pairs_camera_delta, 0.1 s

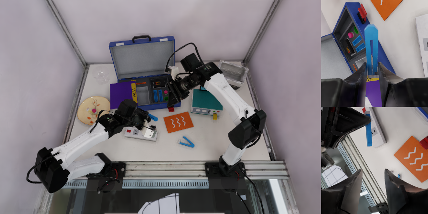R 51 -26 827, -69 36 63, 52 -37 77, 35. L -72 41 905, 66 0 75, -36 88 32, 16. Camera 962, -3 -50 -86

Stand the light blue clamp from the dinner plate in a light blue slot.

R: position x=+1 y=+3 z=+1 rotation rx=-0.7 ry=+0.4 rz=-0.4 grip=-1 | L: position x=+21 y=-41 z=-25 rotation rx=+9.9 ry=+3.6 rz=-0.7 grip=-16
